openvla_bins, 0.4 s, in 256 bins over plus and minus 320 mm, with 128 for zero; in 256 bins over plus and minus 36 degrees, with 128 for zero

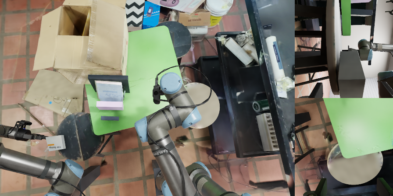R 149 14 917, 21 21 96, 3 -98 20, 75. L -664 263 1195, 99 15 1, 4 -20 -98, 84. Camera 1270, 5 -21 -98

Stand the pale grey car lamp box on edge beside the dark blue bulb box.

128 128 128 128 128 128 221 134 129 128 128 128 128 247
